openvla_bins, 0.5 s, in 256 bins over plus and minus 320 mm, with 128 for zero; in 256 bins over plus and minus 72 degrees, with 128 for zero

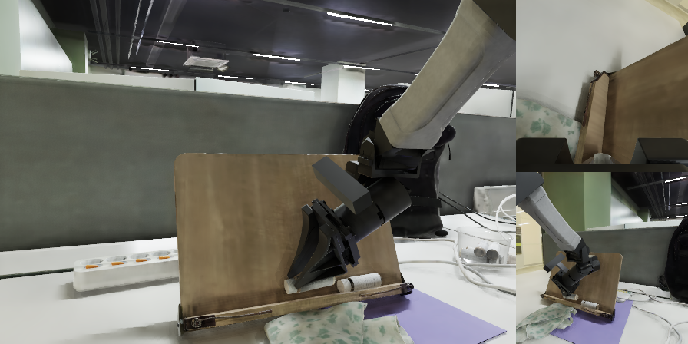R 61 161 517, -84 53 -11, -42 -50 76, 16. Camera 281, 3 -99 -10

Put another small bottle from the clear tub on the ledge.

128 128 128 128 129 128 9
